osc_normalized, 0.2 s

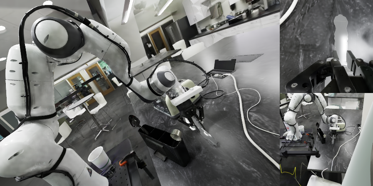R 542 -24 38, -5 -50 -86, -99 14 -2, 22. Camera 326 -429 473, 13 94 -30, 84 -27 -48

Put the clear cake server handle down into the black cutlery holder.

[-0.045, 0.025, 0.274, 0.130, 0.019, 0.054, 1.00]
